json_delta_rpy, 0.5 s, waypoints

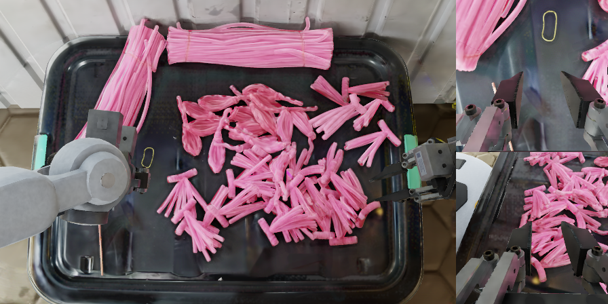R 346 -185 153, -13 75 -64, 99 17 0, 30. L 388 210 69, 26 -4 -97, -11 -99 1, 38. Camera 95 48 1150, 30 0 -95, -1 -100 0

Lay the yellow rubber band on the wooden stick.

{"right": {"rotation": {"roll": 0.1, "pitch": 0.0, "yaw": 0.0}}, "left": {"position": {"x": 38.9, "y": -19.0, "z": -5.8}, "rotation": {"roll": 0.1, "pitch": -4.0, "yaw": -3.5}, "grip": 0.45}}
